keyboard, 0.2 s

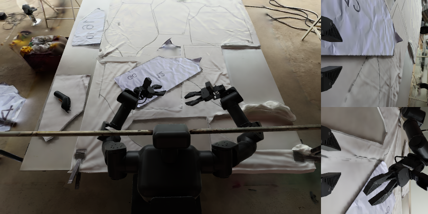R 182 1084 694, -87 50 -2, -3 -1 100, 43. L 11 1113 812, 70 50 51, 59 0 -81, 49. Camera 1166, 0 86 51, 100 0 0

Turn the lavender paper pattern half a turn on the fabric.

L> f11 x1
